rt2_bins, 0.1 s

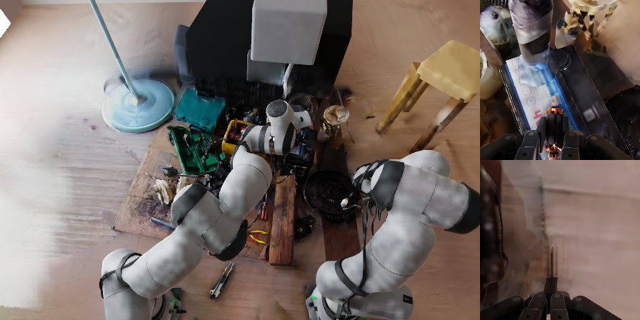R 387 -585 8, 0 1 -100, 0 -100 -1, 3. L 618 -251 201, 27 -38 -88, -65 -75 13, 23. Camera -101 10 1187, 54 0 -84, -2 -100 -1

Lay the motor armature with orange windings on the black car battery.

0 128 128 128 128 128 128 255 128 128 128 128 128 128 255
